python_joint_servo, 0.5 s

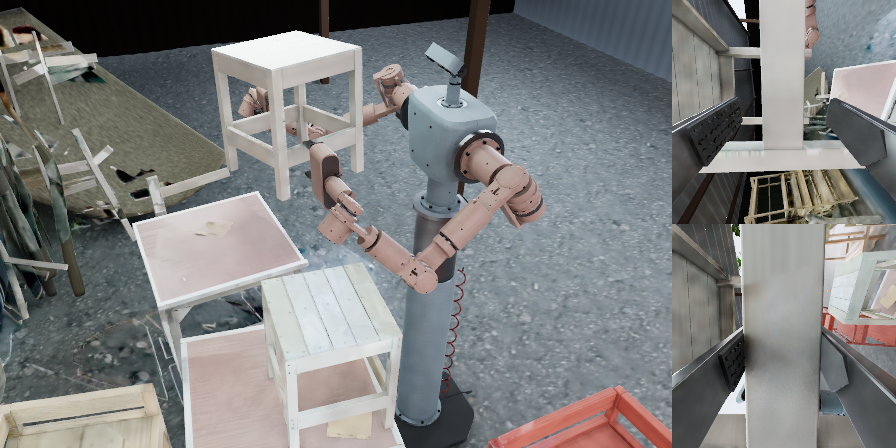R joints 154 -70 -70 -52 101 114 34, 481 -264 666, 0 99 11, -1 11 -99, 52. L joints -144 -83 108 -82 85 -78 -46, 485 82 695, 1 -99 -12, -1 12 -99, 82. Camera 906 1477 1471, -28 -78 -56, -94 34 0
right.servo_j([2.696, -1.216, -1.230, -0.906, 1.761, 1.993, 0.597])
right.gripper.move(0.052)
left.servo_j([-2.521, -1.443, 1.885, -1.434, 1.486, -1.358, -0.799])
left.gripper.move(0.082)

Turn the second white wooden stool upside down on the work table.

right.gripper.move(0.010)
left.servo_j([-2.531, -1.491, 1.927, -1.434, 1.533, -1.315, -0.817])
